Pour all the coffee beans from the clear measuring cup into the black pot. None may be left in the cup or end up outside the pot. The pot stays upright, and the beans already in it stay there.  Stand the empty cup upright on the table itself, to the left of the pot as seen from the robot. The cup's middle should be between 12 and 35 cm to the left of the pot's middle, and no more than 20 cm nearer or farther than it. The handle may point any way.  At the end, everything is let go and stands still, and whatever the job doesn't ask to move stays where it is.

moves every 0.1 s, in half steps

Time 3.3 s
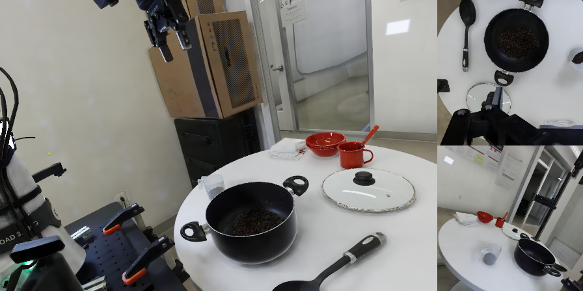C518 R478493389513599498439509579089e371413321

R491518518498498500500
R483536535496496500500
R474554553490490500500
R472566567486484500500
R474570571482482499500
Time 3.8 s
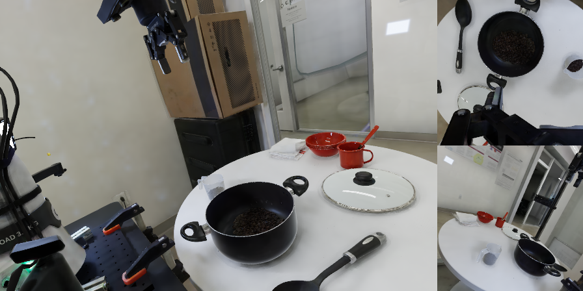C518 R473500395512599494434512574089e374412323

R484554554484486499500
R488552552482484497500
R490552554482482497500
R488556562480480497500
R492546556484484497500
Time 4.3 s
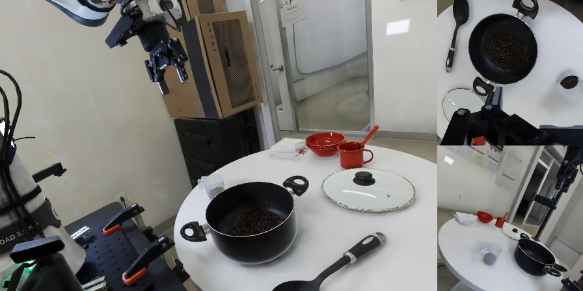C518 R467511404512598484425519564089e381410330

R492548560482484497500
R494552562480482497500
R490558570478480497500
R494548562484484497500
R492552564484484497500
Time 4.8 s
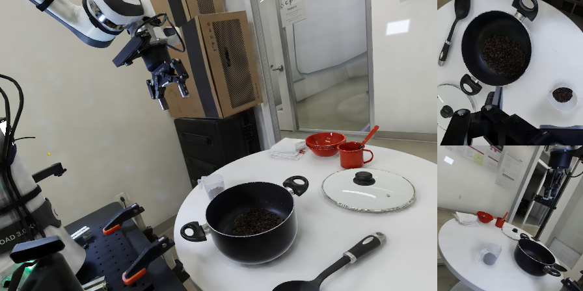C518 R463522413514596474418526551089e391409340

R492554564482482497500
R490560570480478497500
R492550560482484497500
R490554562482484499500
R490554562480482499500
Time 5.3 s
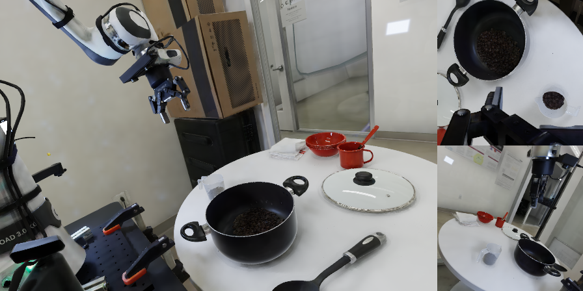C518 R459532423518592466412531537089e401411352

R486560566476480499500
R488548556480486499500
R488552558480486499500
R490554560478484497500
R490560566476480497500
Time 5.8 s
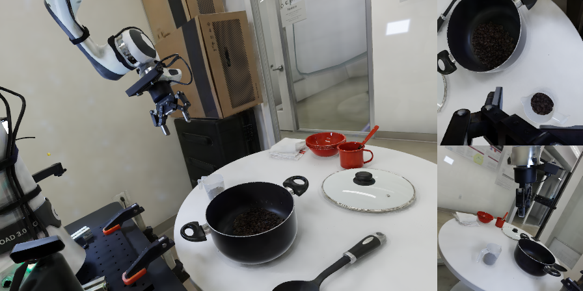C518 R455543432522588458408533522089e411416365

R490550558480484497500
R490556560478484497500
R492558560476482497500
R490564566474480497500
R492550554480484497500
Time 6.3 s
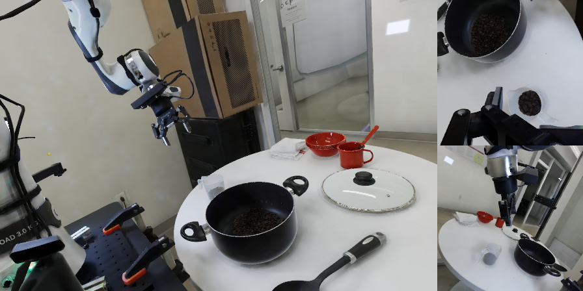C518 R451554441527582450406534505089e419426379

R494554556478482497500
R496558556476478497500
R498554556476478497500
R496562560470472499500
R496568562466466499500
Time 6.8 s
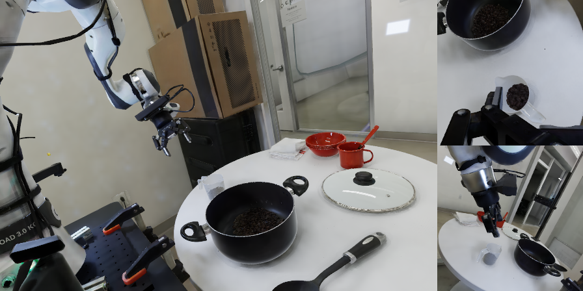C518 R447565449534575443407533487089e421439392

R502552552472472499500
R502556550470470499500
R504556550466468499500
R506558550462462499500
R504562552460460499500
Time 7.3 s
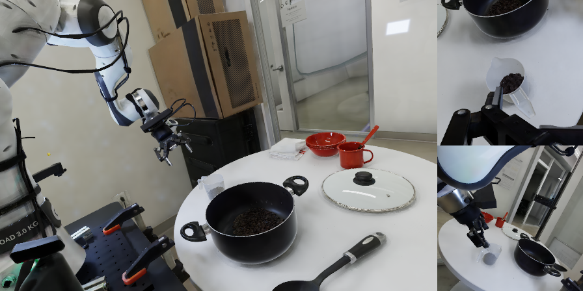C518 R445577455546564438412527462089e418456405

R504560548458460499500
R507556544458460499500
R511536536470472497500
R513530530472472497500
R515524529472472499500
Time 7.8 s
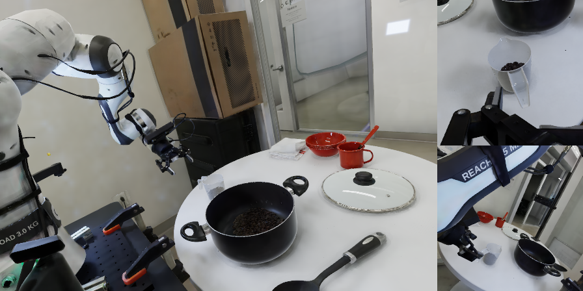C518 R444587460559551438422516439089e411473413

R515516525474474499500
R513516522474474499500
R513512518476476497500
R513510516476476497500
R513506516480480497500
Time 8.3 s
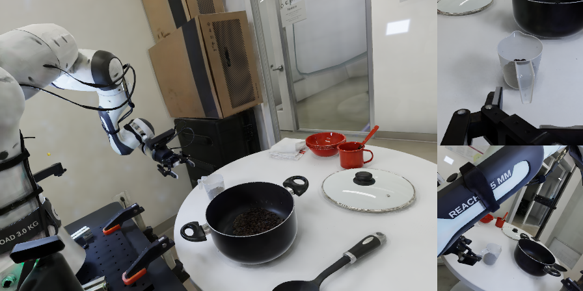C518 R445592461568543440432505427089e407480415

R514506514484484495500
R514506512486486496500
R514506512486486496500
R512500512490490496500
R510496512492492496500
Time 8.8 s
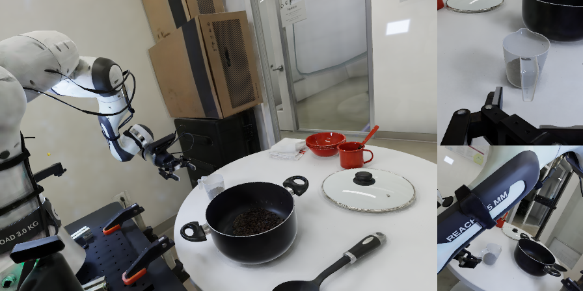C518 R445595461572539443437500422089e405484416

R510490512494494496500
R510488512496496496500
R510486512
R510488510
R506490508
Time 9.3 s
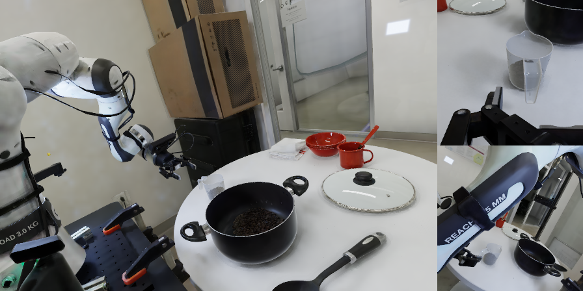C518 R446594462573538443438500421089e405485416

R504496506
hold
hold
hold
hold
